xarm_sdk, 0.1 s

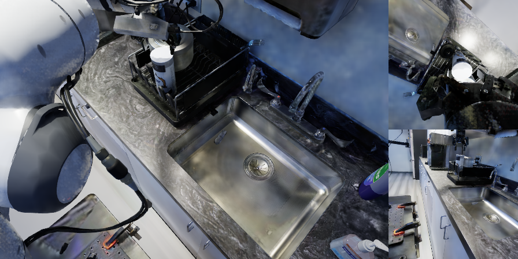R 620 315 278, 12 4 -99, -49 87 -2, 83. Camera 227 -191 798, 40 36 -84, 68 -74 1
arm.set_servo_cartesian([620.4, 314.7, 277.5, -178.7, 7.3, -150.7])
arm.set_gripper_position(843)

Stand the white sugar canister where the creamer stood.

arm.set_servo_cartesian([630.8, 327.8, 276.5, -179.7, 8.1, -148.8])
arm.set_gripper_position(847)
